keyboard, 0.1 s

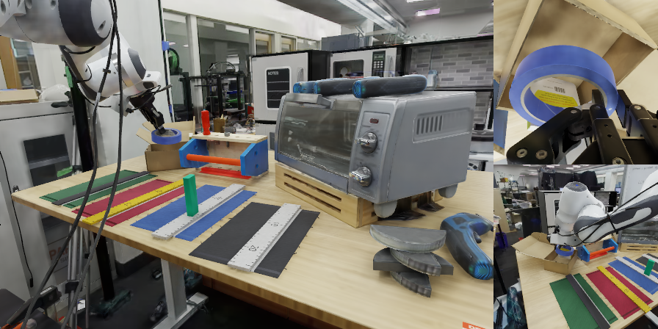R -319 173 1113, 21 87 45, -66 -21 72, 15. Camera 305, -1 28 96, 100 5 0

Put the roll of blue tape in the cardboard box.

> d1 f1 w3 x15
